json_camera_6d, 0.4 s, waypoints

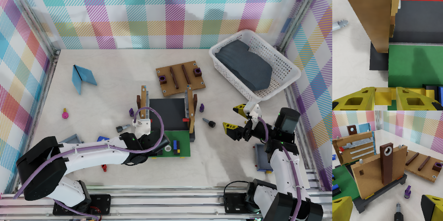R 228 24 880, -78 -39 49, 59 -71 38, 69. L -81 124 961, 1 -7 100, 100 -4 -1, 21. Camera 967, -1 -50 -87
{"right": {"position": [0.228, 0.024, 0.880], "rotation": [-0.192, -0.589, -0.785, 0.593, -0.707, 0.385], "gripper": 0.069}, "left": {"position": [-0.081, 0.124, 0.961], "rotation": [-0.040, -0.997, -0.068, 0.999, -0.040, -0.009], "gripper": 0.021}}

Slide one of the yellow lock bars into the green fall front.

{"right": {"position": [0.227, 0.024, 0.880], "rotation": [-0.192, -0.588, -0.786, 0.593, -0.708, 0.385], "gripper": 0.069}, "left": {"position": [-0.064, 0.127, 0.961], "rotation": [-0.027, -0.997, -0.069, 1.000, -0.027, -0.005], "gripper": 0.020}}
